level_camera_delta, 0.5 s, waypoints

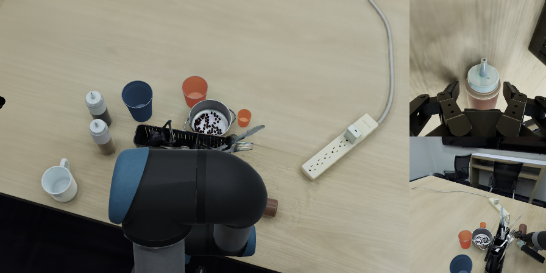R 68 1331 394, 56 81 18, 20 -34 92, 64. Camera 1360, 0 92 40, 100 0 0

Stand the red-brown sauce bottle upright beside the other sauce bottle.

R498498500500500500438
